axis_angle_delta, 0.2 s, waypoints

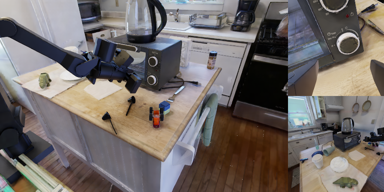R 422 -190 124, 88 -21 -43, -34 -90 -26, 54. Camera -83 -542 419, 71 44 -55, 51 -86 -2

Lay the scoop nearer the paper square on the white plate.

position: 0.0 -0.1 -0.1; rotation: -0.69 0.71 -0.14 0.5; gripper: 5.4
